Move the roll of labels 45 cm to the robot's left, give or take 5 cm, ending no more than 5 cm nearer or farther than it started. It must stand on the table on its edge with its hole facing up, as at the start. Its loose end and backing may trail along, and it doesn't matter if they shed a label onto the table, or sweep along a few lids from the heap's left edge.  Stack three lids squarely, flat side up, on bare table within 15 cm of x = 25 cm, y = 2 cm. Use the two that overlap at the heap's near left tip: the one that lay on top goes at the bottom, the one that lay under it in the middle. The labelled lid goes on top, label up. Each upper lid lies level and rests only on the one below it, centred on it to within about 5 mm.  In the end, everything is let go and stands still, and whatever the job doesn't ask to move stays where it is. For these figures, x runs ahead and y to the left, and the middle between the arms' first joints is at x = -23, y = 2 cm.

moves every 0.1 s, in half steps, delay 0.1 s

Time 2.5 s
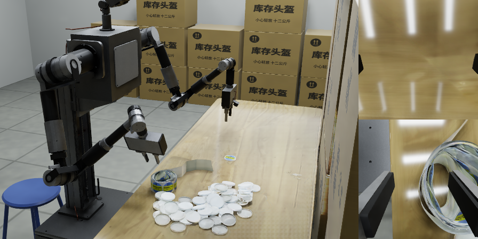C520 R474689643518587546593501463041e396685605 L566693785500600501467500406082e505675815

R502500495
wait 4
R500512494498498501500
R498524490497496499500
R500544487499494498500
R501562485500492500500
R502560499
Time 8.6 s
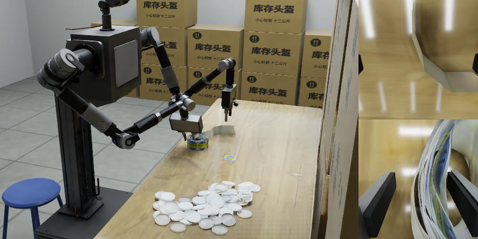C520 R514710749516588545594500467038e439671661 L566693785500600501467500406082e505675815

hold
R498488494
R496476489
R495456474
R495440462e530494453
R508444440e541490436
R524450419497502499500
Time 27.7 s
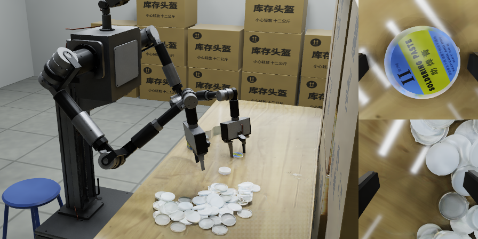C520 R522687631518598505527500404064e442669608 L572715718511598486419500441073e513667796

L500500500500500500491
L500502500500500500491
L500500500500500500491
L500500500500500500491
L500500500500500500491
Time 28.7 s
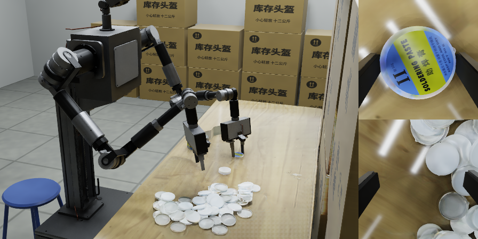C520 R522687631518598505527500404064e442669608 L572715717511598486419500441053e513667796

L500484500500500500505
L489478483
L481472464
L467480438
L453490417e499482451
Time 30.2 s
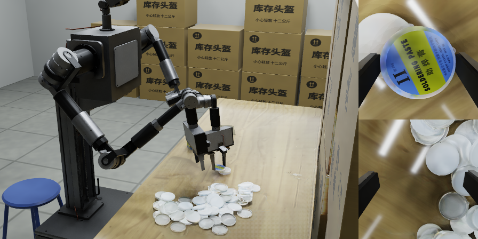C520 R522687631518598505527500404064e442669608 L545710671511598486419500442053e511653765

L519506506e528484513
L524506508
L510502505
hold
hold
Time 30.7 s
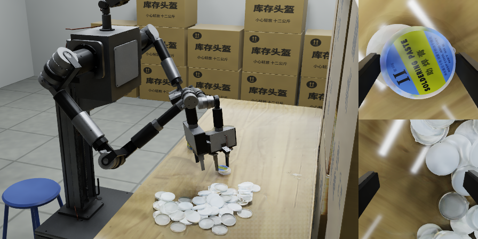C520 R522687631518598505527500404064e442669608 L549711672511598486419500441053e514651766

hold
L508502504
L515504507
L518506508
L517506507
L510502505500500500514
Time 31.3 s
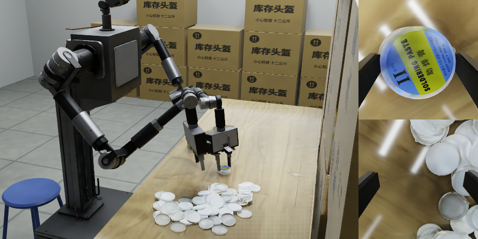C520 R522687631518598505527500404064e442669608 L552711673511598486419500442053e515651767

L503500501500500500511e510494505
Le510494503
hold
hold
hold
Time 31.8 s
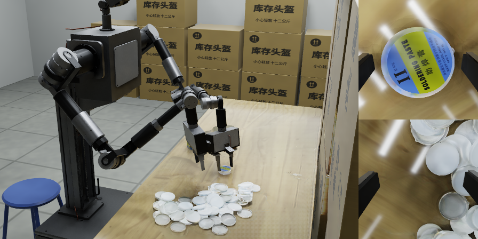C520 R522687631518598505527500404064e442669608 L552711673511598485419500442064e517650768

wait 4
L501492502
L501482502
L505460515
L510442528
L519432542
L523428553
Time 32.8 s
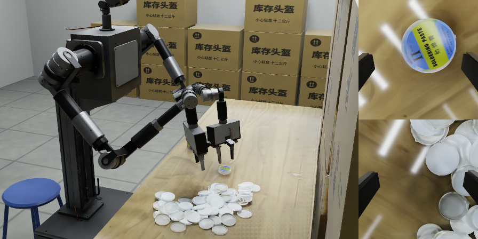C520 R522687631518598505527500404064e442669608 L554700679511598486419500442064e520649771

L519446540
L512464528e523488523
L505484513e518490515
L503496503
hold
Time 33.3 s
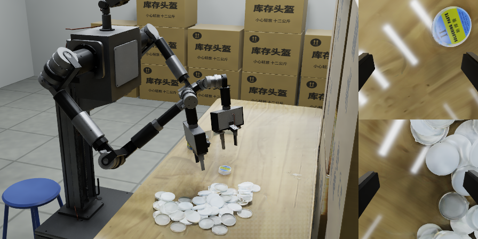C520 R522687631518598505527500404064e442669608 L558691686511598485419500442064e525647777

hold
hold
hold
hold
hold
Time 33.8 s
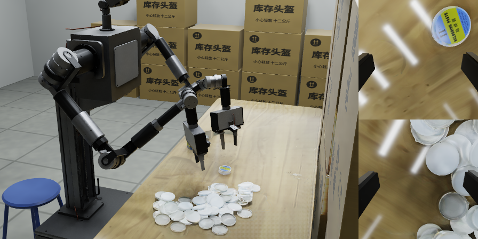C520 R522687631518598505527500404064e442669608 L558691686511598485419500442064e525647777

hold
hold
hold
hold
hold
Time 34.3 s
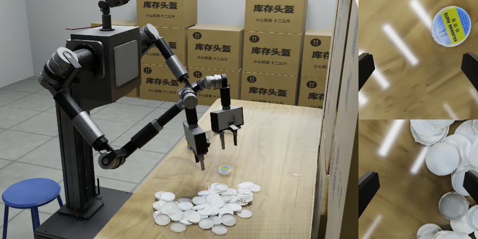C520 R522687631518598505527500404064e442669608 L558691686511598485419500442064e525647777

hold
hold
hold
hold
hold
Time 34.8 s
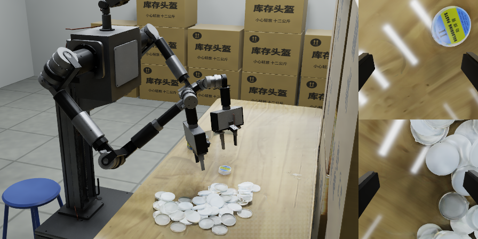C520 R522687631518598505527500404064e442669608 L558691686511598485419500442064e525647777

done
